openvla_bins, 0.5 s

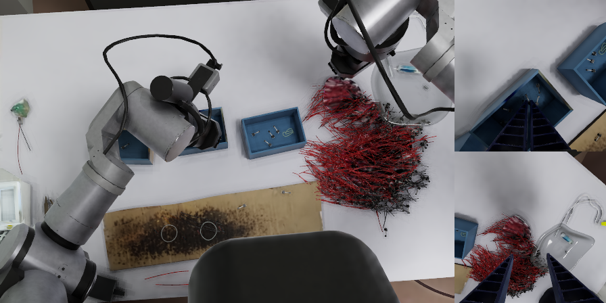R 238 -156 1037, 7 8 99, 81 -58 -1, 50. L -46 -45 1118, 27 -3 96, 86 47 -22, 6. Camera 1128, 0 -19 -98

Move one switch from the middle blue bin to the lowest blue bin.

128 128 128 128 128 128 124 52 135 93 102 98 125 0
